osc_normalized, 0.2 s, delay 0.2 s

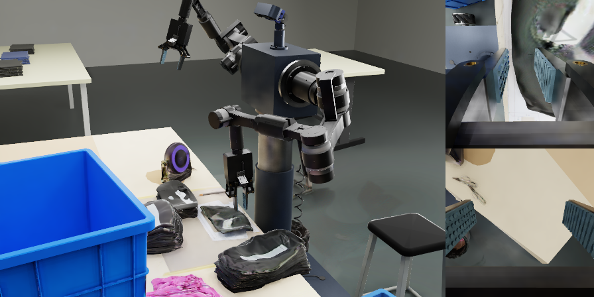R 298 -489 426, 29 -2 -96, 64 -74 21, 84. L 229 204 48, -7 0 -100, 100 -1 -7, 27. Camera 851 1742 872, -32 -88 -34, -94 34 0

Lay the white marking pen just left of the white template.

[0.000, 0.000, 0.000, 0.000, 0.000, 0.000, -0.99, 0.000, -0.002, 0.002, 0.000, 0.000, 0.000, 0.33]
